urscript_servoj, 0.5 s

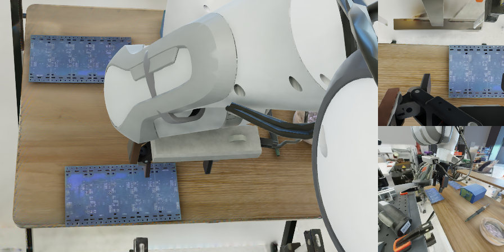R joints 7 29 3 -127 -2 141 7, 462 89 101, -27 -3 -96, -7 100 -1, 90. Camera 151 217 859, 45 -17 -87, -6 -98 17
servoj([0.1177, 0.4997, 0.0548, -2.2108, -0.0375, 2.4534, 0.1278])
rq_move(0)

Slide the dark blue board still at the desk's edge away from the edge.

servoj([0.1979, 0.5720, 0.1278, -2.2772, 0.0145, 2.5128, 0.2486])
rq_move(1)
